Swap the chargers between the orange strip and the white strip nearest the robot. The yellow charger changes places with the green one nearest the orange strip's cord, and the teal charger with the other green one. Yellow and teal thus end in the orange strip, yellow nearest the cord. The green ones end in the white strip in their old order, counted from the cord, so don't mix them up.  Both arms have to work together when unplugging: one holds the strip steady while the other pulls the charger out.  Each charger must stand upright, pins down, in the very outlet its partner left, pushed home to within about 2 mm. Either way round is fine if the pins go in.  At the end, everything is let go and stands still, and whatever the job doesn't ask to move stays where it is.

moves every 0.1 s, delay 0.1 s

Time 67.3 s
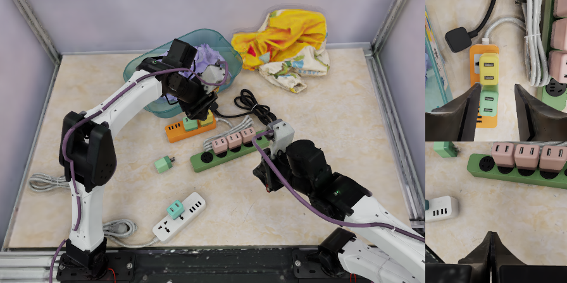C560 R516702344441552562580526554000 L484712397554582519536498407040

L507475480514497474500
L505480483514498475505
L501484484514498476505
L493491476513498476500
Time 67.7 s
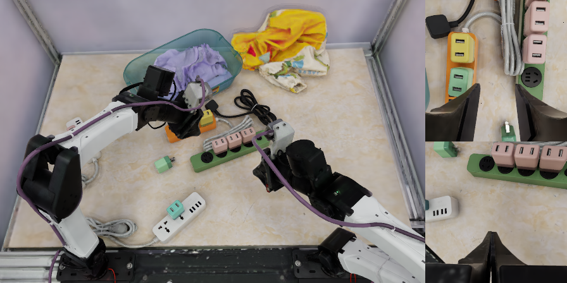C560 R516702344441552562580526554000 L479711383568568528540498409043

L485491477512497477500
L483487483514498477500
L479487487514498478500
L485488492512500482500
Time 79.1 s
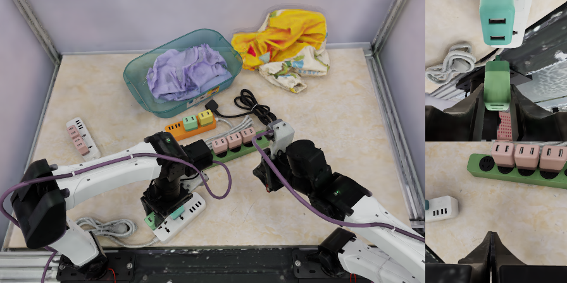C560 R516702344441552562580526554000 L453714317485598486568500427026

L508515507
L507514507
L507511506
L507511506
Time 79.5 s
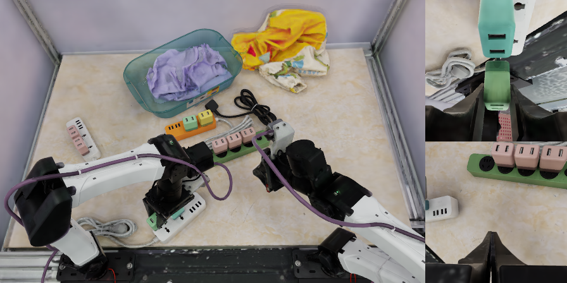C560 R516702344441552562580526554000 L454718318485598486568500427026

L506512506
L506511505
L506509505
L506506505
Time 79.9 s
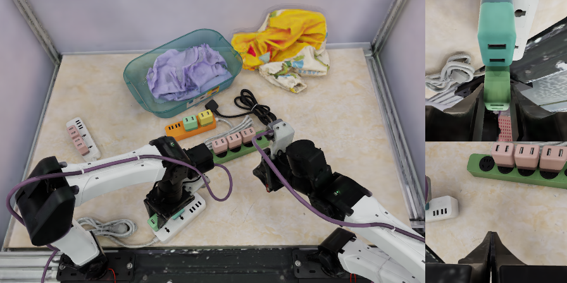C560 R516702344441552562580526554000 L454720318485598486568500427026

L506505505
L505505505
L505505505
L504504504
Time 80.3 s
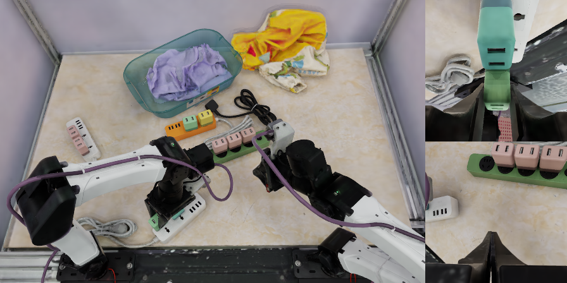C560 R516702344441552562580526554000 L454720318486598487568500427026

L503503503
L501501502
hold
hold
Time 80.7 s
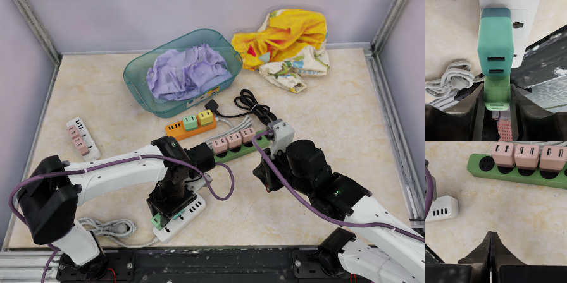C560 R516702344441552562580526554000 L456721319487598488569500427026

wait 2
L499503499499501502490
L498505498498501504490
L498506498497500504490
L498507498497500505490
L498506498498500504490
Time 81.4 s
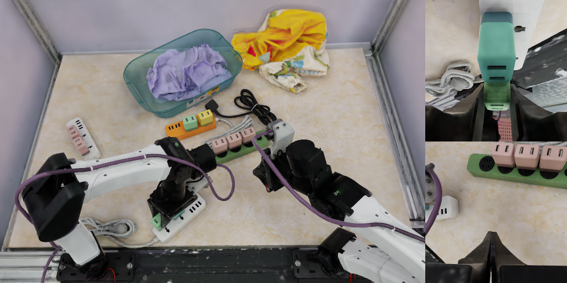C560 R516702344441552562580526554000 L455723319484598486568500427026

L498504499498500503490
hold
hold
L499499499
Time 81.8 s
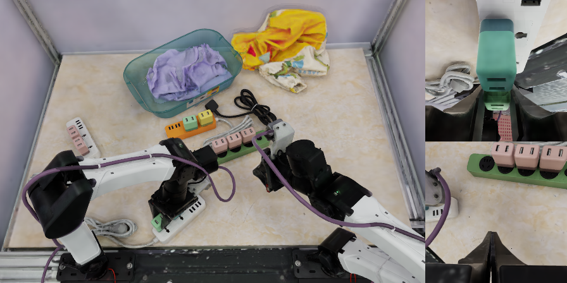C560 R516702344441552562580526554000 L455724319482597484568501427026

L499498499
L499498499
L499498499
L499498499
L499498499
L499498499
L499498499
L499498499
L499498499
L501506501501500499490
L503512503502500498490
L504514504503500497490
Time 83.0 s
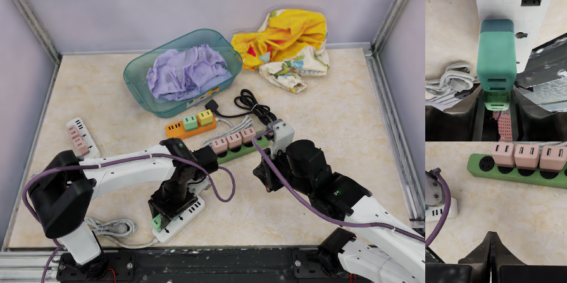C560 R516702344441552562580526554000 L455724319481597484568501427026

L506517505504500496490
L507518506505500495490
L507518506505500495490
L506517505504500496490
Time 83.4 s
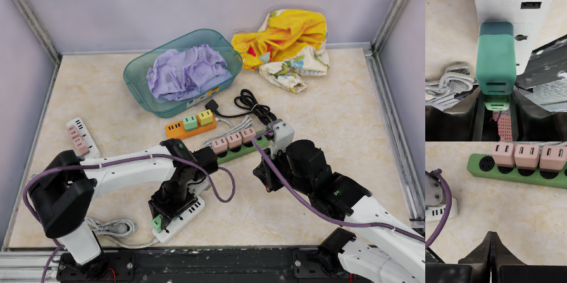C560 R516702344441552562580526554000 L455725319482597484568501427026

L505516505504500496490
L504509505503500497490
L503505503501500499490
L501502502500500500490
L500500501499500501490
hold
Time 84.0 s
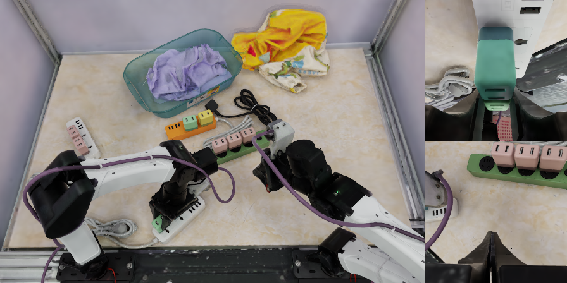C560 R516702344441552562580526554000 L455726319483597484568500427026

hold
hold
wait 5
L501500500501500500521
L501500500501500500521
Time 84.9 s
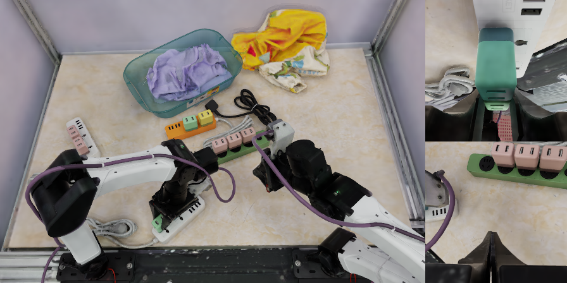C560 R516702344441552562580526554000 L455726319482597483568500427026

L501500500500500500520
L502500501
L502501501
L503500501
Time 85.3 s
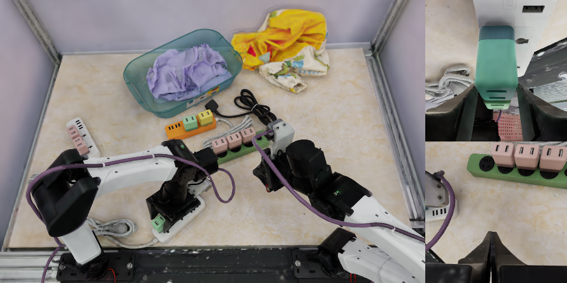C560 R516702344441552562580526554000 L454726318481597482568501427046

L503500501
R497500502504501495500 L503485501
R494501503508501491500 L502470502
R493501504510501489500 L502465501
R491499508513503487500 L498462509502502498500
R490496513516505486500 L493462517503505497500
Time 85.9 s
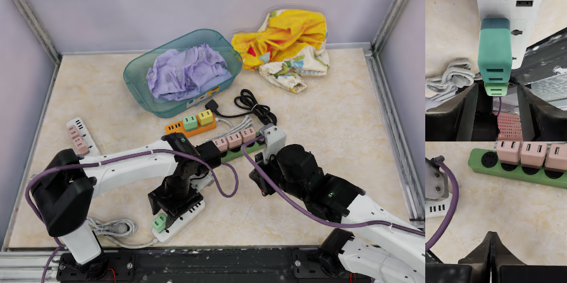C560 R513704342443554562580518557000 L457720320482597483568500427046

R490493513516505488500 L492467520503506497500
R488489515517506489500 L490474530504507496500
R486486517517507490500 L488481534505508496500
R481482516519506491500 L488484541505509495500
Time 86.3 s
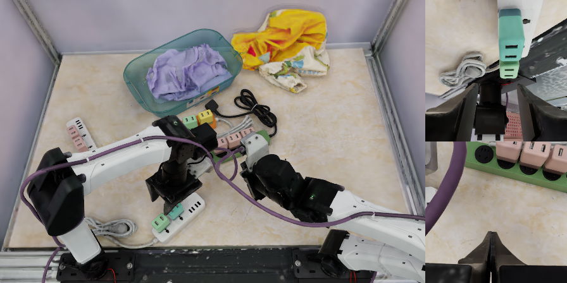C560 R510709342452557567581500558000 L457712327486598486566499425046

R485481515515506495500 L491489532505508496500
R484482516515506495500 L494492533505509496496
R481482516515507494500 L495495535504509496500
R473484515517506492500 L497495544504509495500
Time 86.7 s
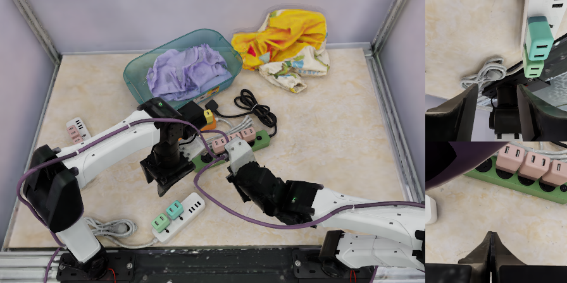C560 R505709344459554573582486556000 L454709338490599491562499422044

R479485512514505494500 L497497536504506496500
R480486515514506494500 L500498536504507495500
R478484517514507494500 L504499537505508495500
R469485518516506492500 L509497547506509492500
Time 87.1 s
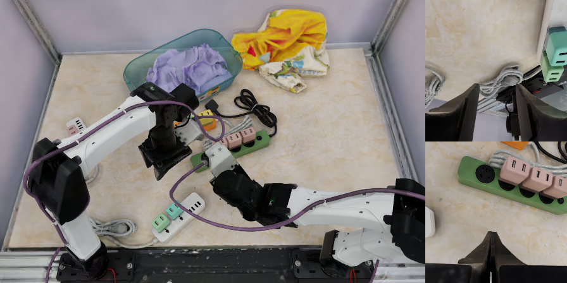C560 R498710346465551579580473553000 L453707349494600494559499419043

R476487513513505494500 L507499538505506494500
R478488516513506493500 L509499538506506493500
R476486520514507493500 L514499538506507491500
R467487524515507491500 L520498545507508489500
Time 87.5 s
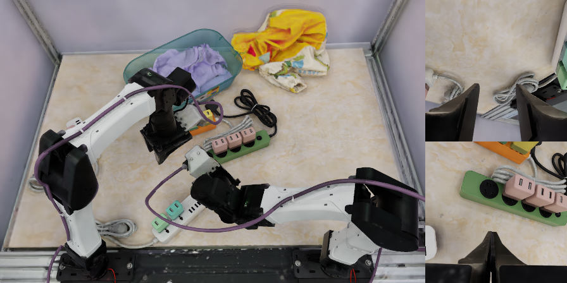C560 R491712349470547583578463550000 L453707359497600498556499417043

R475489518512505493500 L517500535505506491500
R479490521512506492500 L518501536505506490495
R479488527512507492500 L522501536506506489495
R471489534514508491500 L528499544507507486500
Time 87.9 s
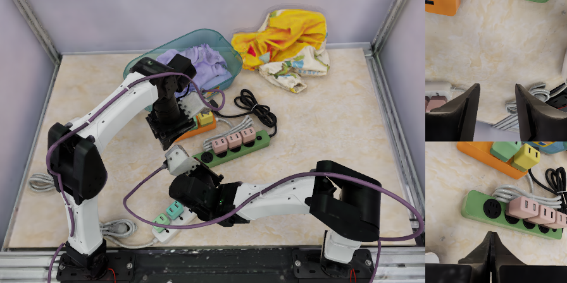C560 R481713355477541588576451543000 L457706370504600501551499414040

R480492527511507492500 L523500535506505488500
R487493531510508491500 L524501535506506487500
R490491538510509492500 L527501535507506486500
R484489546511511492500 L533500541508508483500
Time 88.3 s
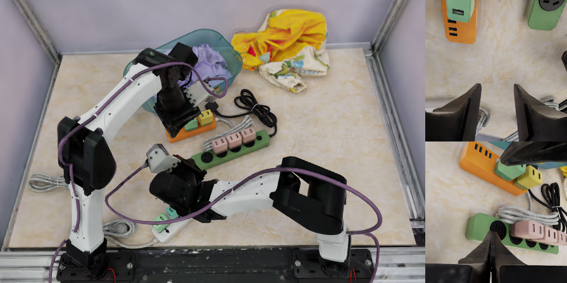C560 R472715361482536591572441537000 L463707379512599505547498412038

R484494548511512491500 L532501542509507482500
R488496542510512490500 L528502536509507482500
R492494536509511491500 L524501530508506483500
R495491531508511493500 L523499526508506485500
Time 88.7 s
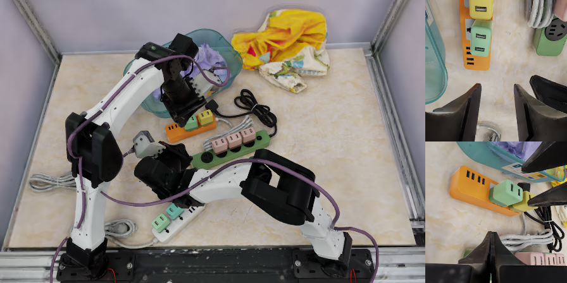C560 R466716373491531595570435528000 L468708388523597508543497410038

R499489525507510495500 L521499522507506487500
R500491521506509496500 L519503519506505488500
R503494517504508496500 L516503517506504489500
R503496515504508497500 L514504516506503490500
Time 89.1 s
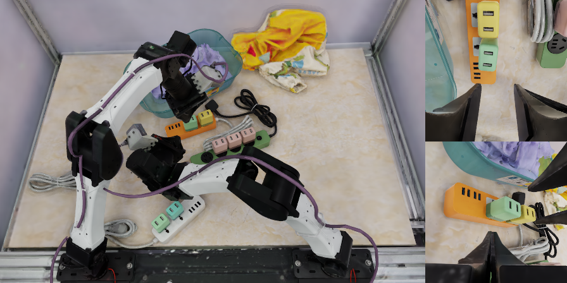C560 R462717380498526596568430521000 L472708393532594511538497408038

R503497514503508497500 L511506513505503491500
R504498513503507497500 L511506511504503492500
R504499513503507496500 L511504511504503491500
R506500512502507496500 L511503511505503491500
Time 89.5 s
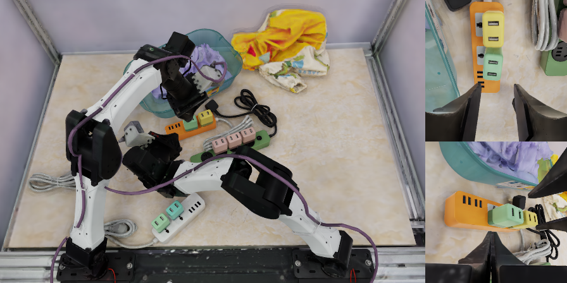C560 R461718383501525597569429517000 L473711395536593512537497407038

R506497511502507497500 L510503509504502492500
R507495508502506497500 L509501507504502494500
R508494506502505497500 L509496507504502494500
R508494505502505497500 L509495507504502494500
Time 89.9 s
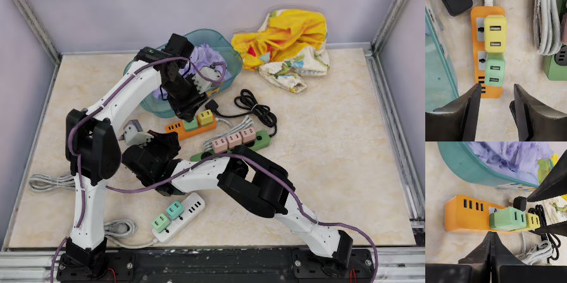C560 R460719384503524597569429516000 L473713395538592512537497407038

R508495505501505497500 L508495506504502494500
R508495505501505497500 L508495506504501494500
R507496504501504497500 L507496505503501495500
R506498503501503497500 L504494504503501496500
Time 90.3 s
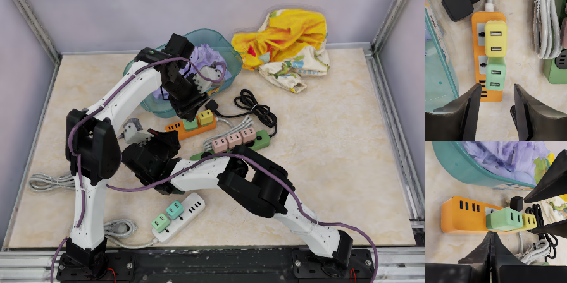C560 R461718385505523597568428514000 L474713396540591512536497407038

R504501501 L503492503503500497500
L501493501
L500493500
L499493499
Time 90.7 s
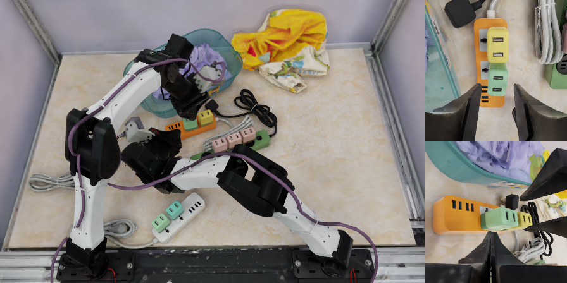C560 R463718386508522597567426511000 L476713397543589513535497406038

R498498500 L499494499
R499498500 L499497499
hold
L499503499
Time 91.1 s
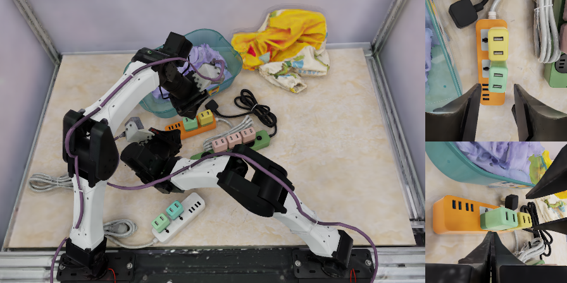C560 R463718386508522597567426511000 L476711397544589515535499406038

L499503499
L499503499
L499503499
L499503499
L500503500
L500502500
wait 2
R494505512
R489511523
R489511524
R492519521500500501500 L500512501
R496522512 L499520501499501501500
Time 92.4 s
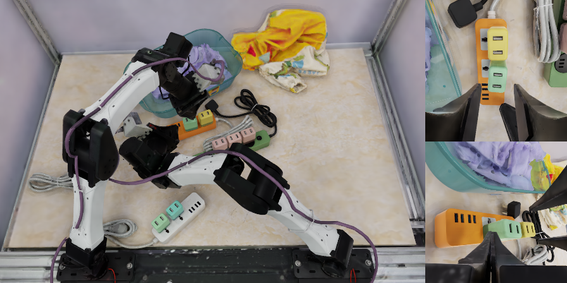C560 R461719391510521597567426509000 L476711397544589515535498406038

R494517507 L499522501
R493515504500498502500 L500522503
R494513503500498502500 L501520505
R495512503 L501521505
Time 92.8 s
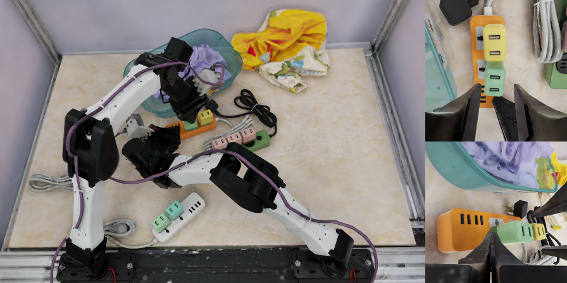C560 R461724392510522597566425509000 L475716396543589513535497406038

R496512502 L501518505
R498514502498498500500 L501515505
R499515501497498499500 L501514505
R500517501497498499500 L501516504
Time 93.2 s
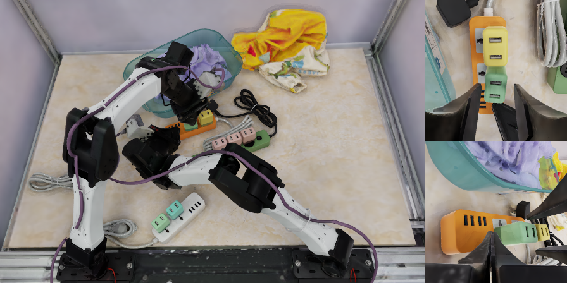C560 R461725392510521597567426509000 L475719396543589514535497406038

R501520501496498498500 L500517503
R502521501496498497500 L500515504
R502520500496498497500 L500513503
R502518500497498498500 L500512503
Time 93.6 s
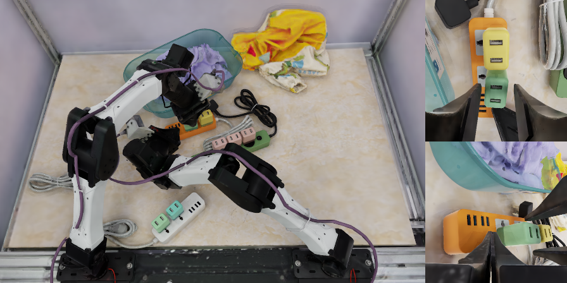C560 R461726393509522597566426511000 L475721397543589514535498406038

R502516500497498498500 L500510503
R503516500497499498500 L500510502
R503515500497499498500 L499510502
R503515500497499498500 L499510502
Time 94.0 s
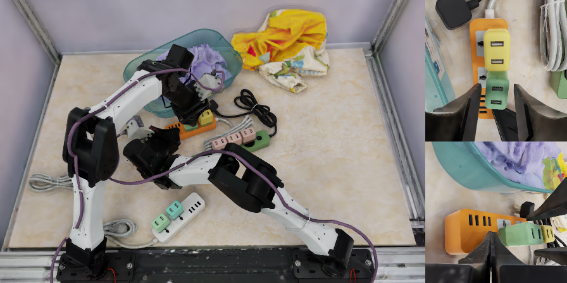C560 R460727393508523597566426511000 L476721397544589515535498406038

R503515499498499498500 L499509501
R503512499 L499506500
R502509498 L500503500
R502509498
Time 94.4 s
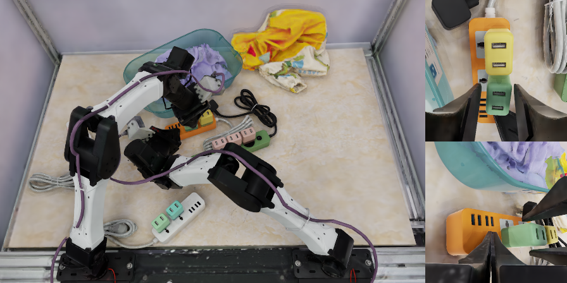C560 R461728393508523597566426512000 L475724397543589513535497406038

R502509498 L501498500
R502509498
R502509498498499498500
R502509498498499497500
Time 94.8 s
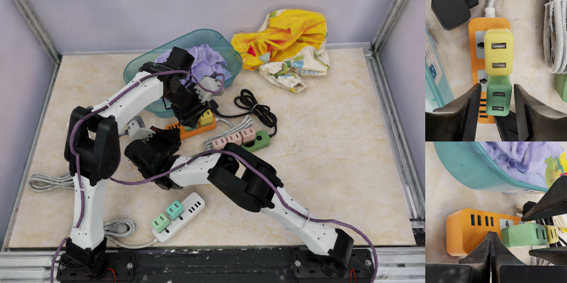C560 R461728393508523597567427511000 L475724397543589514534498406038

R502508498498499497500
R503508498498500497500
R503508498498500497500
R503508498498500497500
R503511498497499497500 L500499500500500500494
R504514499497498497500 L500499500500500500494
